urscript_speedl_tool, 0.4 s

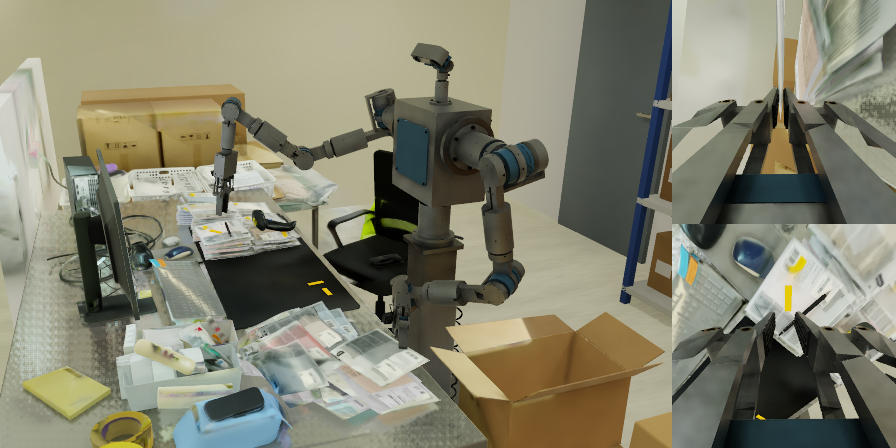R -403 717 2110, -15 99 7, 41 0 91, 26. L 164 820 1360, -8 3 -100, -10 99 3, 6. Camera 886, 0 34 94, 100 0 0

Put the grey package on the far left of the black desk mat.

speedl(in_tool([0.000, 0.000, 0.000, 0.00, 0.00, 0.00]), a=5) # right
rq_move(181) # right
speedl(in_tool([0.156, -0.094, -0.061, 0.03, 0.57, 0.15]), a=5) # left
rq_move(255) # left
